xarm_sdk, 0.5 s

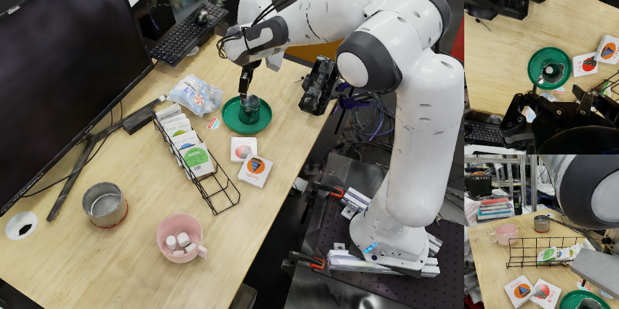R 511 -301 145, 3 1 -100, -12 99 1, 88. Camera 234 560 1030, 21 -54 -82, -93 -36 1
arm.set_servo_cartesian([510.8, -300.5, 145.3, 179.7, 1.9, -172.9])
arm.set_gripper_position(850)

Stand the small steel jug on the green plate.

arm.set_servo_cartesian([504.8, -299.3, 145.9, 180.2, -0.1, -174.1])
